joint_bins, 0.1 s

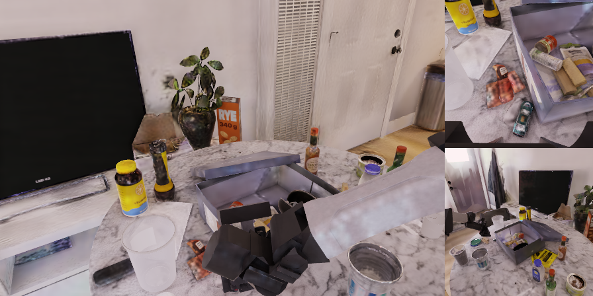R joints 42 144 113 -31 51 57, 482 293 82, 74 -37 -56, -46 -89 -3, 47. Camera 181 599 586, 66 -60 -45, -69 -72 -4

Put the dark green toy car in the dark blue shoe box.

127 139 139 128 129 128 167
